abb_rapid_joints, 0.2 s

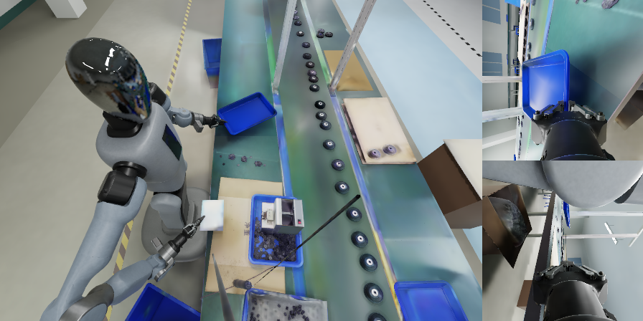R joints -101 22 -9 102 -66 -5 62, 185 -165 48, 66 75 -2, 3 0 100, 2. L joints 125 -67 -52 -133 49 26 11, 268 451 58, 75 38 -53, -48 -24 -85, 11. Camera 373 -483 1066, -1 54 -84, 100 1 0
T_ROB_R: MoveAbsJ [-101.1,22.0,-9.0,102.2,-65.6,-5.2,61.6], vmax, fine, tool0;
T_ROB_R: g_MoveTo 2.2;
T_ROB_L: MoveAbsJ [124.7,-67.2,-52.2,-133.3,49.1,26.3,11.3], vmax, fine, tool0;
T_ROB_L: g_MoveTo 10.7;

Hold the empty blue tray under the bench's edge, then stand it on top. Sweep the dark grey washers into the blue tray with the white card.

T_ROB_R: MoveAbsJ [-103.0,13.8,-7.5,110.8,-58.5,-2.7,56.0], vmax, fine, tool0;
T_ROB_R: g_MoveTo 0.0;
T_ROB_L: MoveAbsJ [132.6,-71.2,-55.3,-133.6,47.8,18.4,6.4], vmax, fine, tool0;
T_ROB_L: g_MoveTo 0.0;
